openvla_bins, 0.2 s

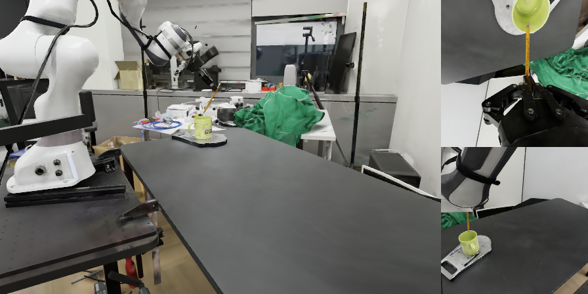R -27 -272 1381, 64 73 24, -2 -30 95, 7. Camera 413, -2 -95 -30

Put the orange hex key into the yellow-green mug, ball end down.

128 128 128 128 128 129 1
